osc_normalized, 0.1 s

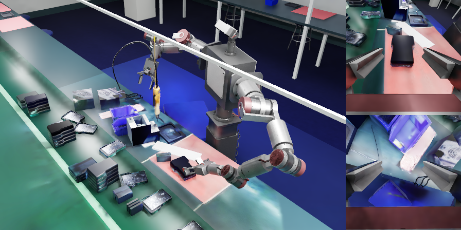R 324 -463 197, 33 1 -94, 62 -76 20, 82. L 287 284 98, 14 -81 -57, -98 -20 5, 83. Camera 823 1473 1320, -28 -78 -56, -94 34 0

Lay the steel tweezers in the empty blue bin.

[0.000, 0.000, 0.000, 0.000, 0.000, 0.000, -0.98, 0.000, 0.000, 0.000, 0.000, 0.000, 0.000, -0.99]
